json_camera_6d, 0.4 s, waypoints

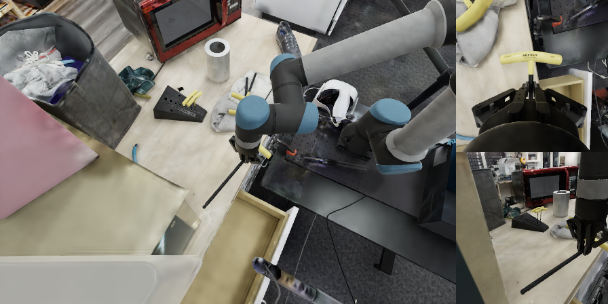R 59 20 780, 1 40 92, 77 58 -26, 12. Camera 798, 0 -40 -92
{"arm": {"position": [0.059, 0.020, 0.780], "rotation": [0.636, -0.710, 0.302, 0.772, 0.579, -0.263], "gripper": 0.012}}

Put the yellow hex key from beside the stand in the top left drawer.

{"arm": {"position": [0.076, 0.156, 0.739], "rotation": [0.512, -0.790, 0.339, 0.859, 0.468, -0.208], "gripper": 0.000}}
